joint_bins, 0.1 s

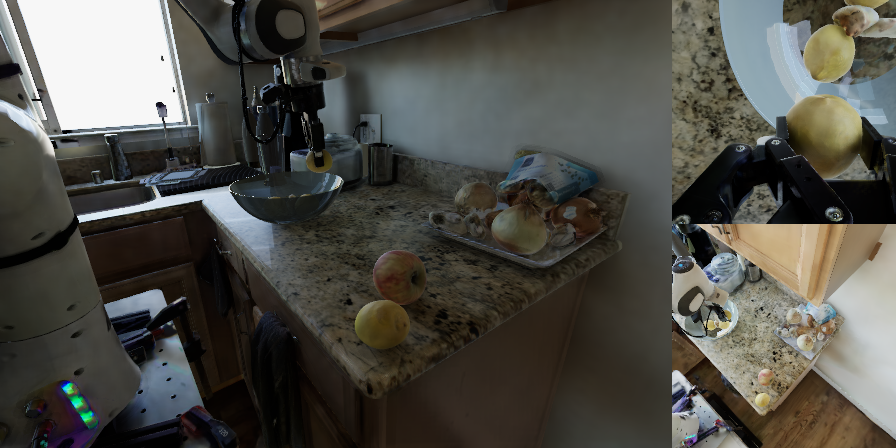R joints 6 -5 14 -131 2 135 40, 506 183 167, 12 4 -99, 37 93 9, 52. Camera 104 -481 305, 52 77 -37, 82 -57 -4

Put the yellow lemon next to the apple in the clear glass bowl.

132 135 134 130 124 136 136 32
